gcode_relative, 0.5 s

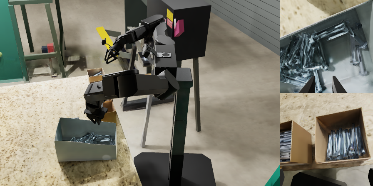R 475 -296 190, 59 37 -72, 24 -93 -29, 99. L 455 301 158, 2 -16 -99, -95 31 -6, 19. Base. Camera 194 1556 1203, 3 -83 -56, -100 -3 0

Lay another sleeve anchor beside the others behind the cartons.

T1 G91 G1 X0.0 Y0.0 Z0.0 A0.0 B0.0 C0.0 S99.4
T2 G91 G1 X-36.3 Y25.7 Z-14.1 A1.3 B7.4 C5.8 S19.9
M100 (base) 0.0 0.0 0.1
